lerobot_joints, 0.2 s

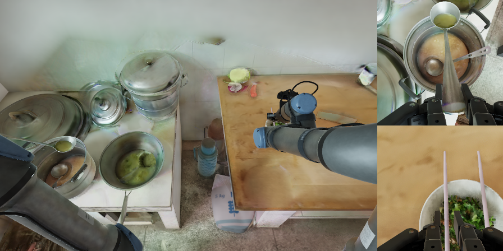R joints -89 -111 -118 -12 83 11, 629 -463 223, 49 -11 -86, -22 -98 0, 18. L joints -35 -119 -55 -109 75 130, 527 716 444, 9 -33 -94, -96 -27 0, 25. Camera 0 7 1011, 63 -4 -77, -10 -99 -3
{"right_j1.pos": -88.9, "right_j2.pos": -110.9, "right_j3.pos": -117.8, "right_j4.pos": -11.9, "right_j5.pos": 83.2, "right_j6.pos": 10.8, "right_grip.pos": 20, "left_j1.pos": -34.7, "left_j2.pos": -118.6, "left_j3.pos": -54.9, "left_j4.pos": -109.4, "left_j5.pos": 74.8, "left_j6.pos": 130.4, "left_grip.pos": 28}

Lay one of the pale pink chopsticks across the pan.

{"right_j1.pos": -89.1, "right_j2.pos": -113.3, "right_j3.pos": -117.5, "right_j4.pos": -9.7, "right_j5.pos": 83.3, "right_j6.pos": 10.6, "right_grip.pos": 21, "left_j1.pos": -33.2, "left_j2.pos": -120.1, "left_j3.pos": -62.0, "left_j4.pos": -102.3, "left_j5.pos": 74.0, "left_j6.pos": 132.0, "left_grip.pos": 0}
